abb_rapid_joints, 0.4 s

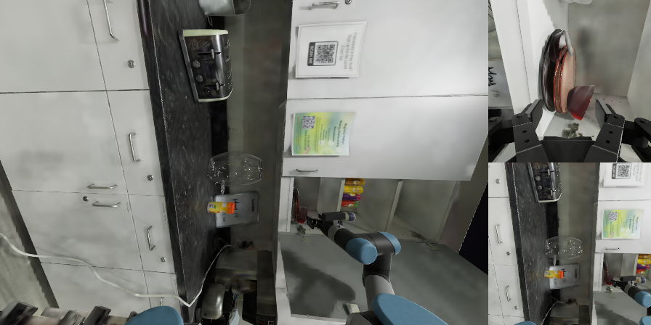R joints -223 -81 52 41 -269 87, 553 -332 623, 71 -67 -22, 19 -11 97, 62. Camera 184 462 326, 69 -72 -9, 7 -5 100
MoveAbsJ [-222.7,-80.8,51.9,41.3,-269.3,87.0], vmax, fine, tool0;
g_MoveTo 62.0;

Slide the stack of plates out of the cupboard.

MoveAbsJ [-222.3,-78.9,49.1,42.0,-270.1,90.0], vmax, fine, tool0;
